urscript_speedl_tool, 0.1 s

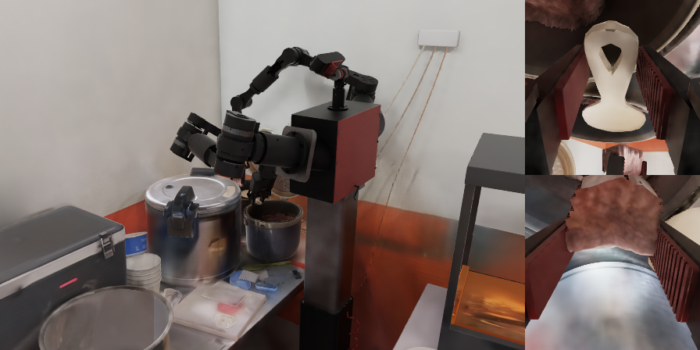R -115 774 2050, 0 100 -9, 86 -5 -51, 48. L -25 813 1884, -15 79 59, -93 9 -36, 33. Camera 1045, 0 34 94, 100 0 0

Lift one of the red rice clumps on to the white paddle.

speedl(in_tool([0.000, 0.000, 0.000, 0.00, 0.00, 0.00]), a=5) # right
rq_move(116) # right
speedl(in_tool([-0.039, 0.004, 0.037, 0.00, 0.00, 0.00]), a=5) # left
rq_move(255) # left
